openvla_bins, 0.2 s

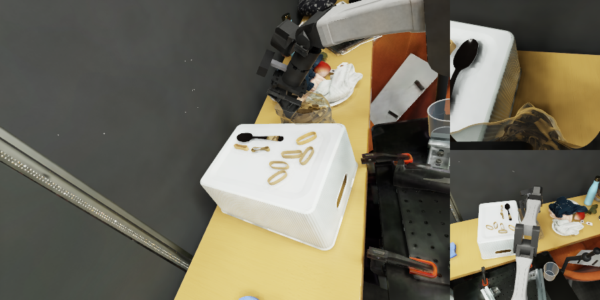R 208 -131 688, -21 54 82, 32 -75 58, 63. Camera 582, -48 -66 -58

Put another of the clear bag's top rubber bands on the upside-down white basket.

128 128 128 128 128 128 217
